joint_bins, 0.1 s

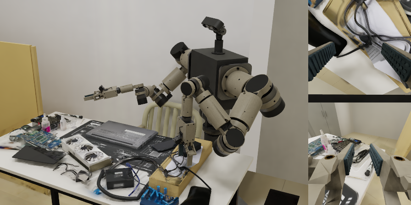R joints 138 -87 33 78 -32 -76 -107, 638 -369 142, 94 -28 -22, -29 -96 -1, 27. L joints -141 -64 125 -114 -66 131 -61, 386 446 108, 0 -2 -100, -1 -100 2, 76. Camera 948 1613 831, -32 -88 -34, -94 34 0

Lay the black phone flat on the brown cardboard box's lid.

124 134 123 135 119 133 127 108 128 128 128 128 128 128 128 255
